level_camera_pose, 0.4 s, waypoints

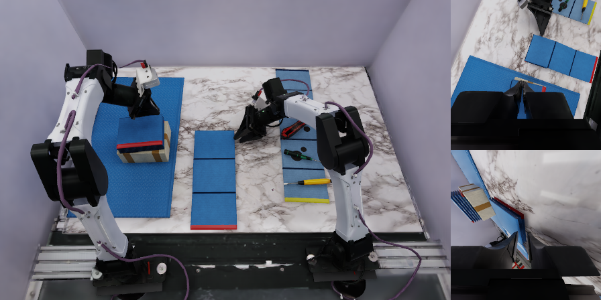R 55 820 521, -72 70 3, 69 72 -4, 21. L -212 660 517, 77 58 27, 34 -1 -94, 0. Camera 851, 0 87 49, 100 0 0
R514705380428570503569572496021 L447665379577558527534499406000

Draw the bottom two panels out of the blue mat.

R510705377428570500569572499022 L447665379576559527534500406000
